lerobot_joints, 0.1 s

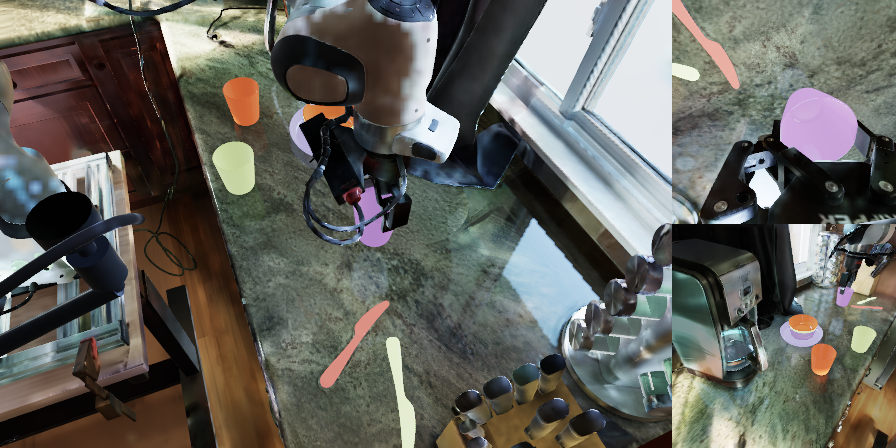R joints -2 16 -27 -110 11 125 -35, 548 -265 115, 1 3 -100, -1 100 3, 77. Camera 337 -672 679, 20 57 -80, 94 -34 -1
{"j1.pos": -1.6, "j2.pos": 15.7, "j3.pos": -26.6, "j4.pos": -110.4, "j5.pos": 11.0, "j6.pos": 125.2, "j7.pos": -34.9, "grip.pos": 87}

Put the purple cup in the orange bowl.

{"j1.pos": -0.4, "j2.pos": 13.8, "j3.pos": -27.2, "j4.pos": -111.9, "j5.pos": 8.4, "j6.pos": 125.0, "j7.pos": -32.0, "grip.pos": 42}
